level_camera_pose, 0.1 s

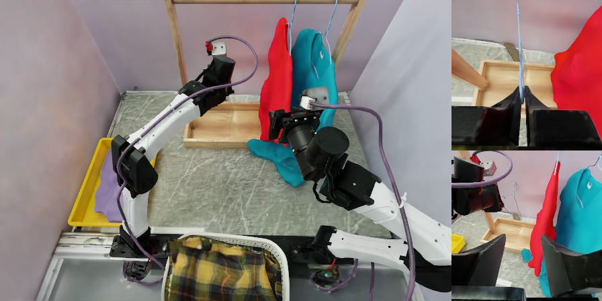R 137 459 426, -20 -7 98, 98 0 20, 60. L -23 576 670, 4 37 93, 99 -12 1, 3. Camera 884, -2 83 56, 100 2 0
R534615356480493598598500520060 L494644418504537593599488501003

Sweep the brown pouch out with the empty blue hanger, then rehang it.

R534615356480493598598500520062 L492643417509539592599484497000
